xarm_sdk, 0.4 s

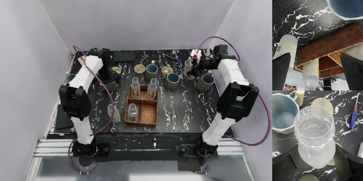R 470 -289 165, 43 70 -57, 90 -34 27, 59. L 332 199 144, -2 0 -100, 76 -65 -2, 90. Camera -98 44 853, 50 1 -86, 1 -100 -1
right.set_servo_cartesian([469.7, -288.6, 165.3, 154.3, -51.0, 90.0])
right.set_gripper_position(553)
left.set_servo_cartesian([332.4, 199.3, 143.9, -178.8, 0.8, 49.7])
left.set_gripper_position(846)

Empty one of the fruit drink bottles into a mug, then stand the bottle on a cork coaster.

right.set_servo_cartesian([473.9, -286.6, 173.3, 152.2, -52.5, 93.3])
right.set_gripper_position(174)
left.set_gripper_position(850)
